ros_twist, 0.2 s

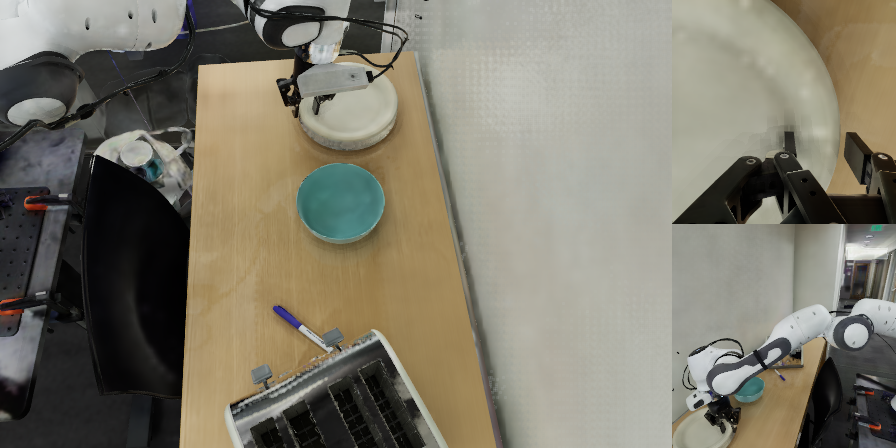R 677 304 49, -17 -5 -98, -95 -26 18, 44. Camera 701 -424 926, 3 45 -89, 100 -6 0

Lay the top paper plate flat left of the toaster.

twist: {linear: {x: 0.003, y: 0.002, z: 0.000}, angular: {x: -0.01, y: -0.01, z: 0.01}}
gripper: {position: 0.005}
